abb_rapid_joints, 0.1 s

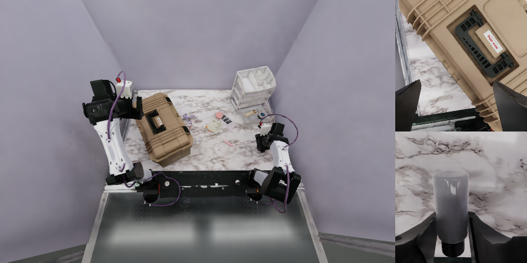R joints -22 62 39 -41 -8 -30, 211 -381 72, 45 -2 -89, 14 -99 10, 34. L joints 17 80 118 -85 19 19, 269 339 371, 70 -12 -71, -17 -99 0, 86. Camera -173 42 953, 49 -2 -87, -2 -100 1
T_ROB_R: MoveAbsJ [-22.5,62.4,39.1,-40.9,-8.4,-30.0], vmax, fine, tool0;
T_ROB_R: g_MoveTo 34.0;
T_ROB_L: MoveAbsJ [16.7,80.1,118.1,-85.4,19.1,18.8], vmax, fine, tool0;
T_ROB_L: g_MoveTo 86.1;

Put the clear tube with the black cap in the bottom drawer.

T_ROB_R: MoveAbsJ [-22.7,61.2,40.6,-42.0,-8.8,-30.0], vmax, fine, tool0;
T_ROB_R: g_MoveTo 21.5;
T_ROB_L: g_MoveTo 87.0;
